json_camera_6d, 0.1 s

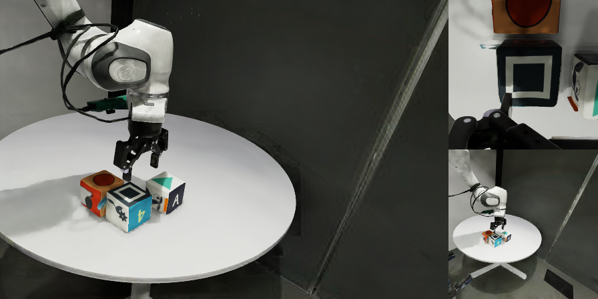R -204 59 741, -20 88 43, 51 -28 81, 84. Camera 534, 20 -88 -42
{"arm": {"position": [-0.204, 0.059, 0.741], "rotation": [-0.840, -0.377, 0.391, 0.506, -0.283, 0.815], "gripper": 0.084}}

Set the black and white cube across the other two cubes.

{"arm": {"position": [-0.155, 0.019, 0.780], "rotation": [-0.838, -0.380, 0.390, 0.504, -0.270, 0.820], "gripper": 0.084}}
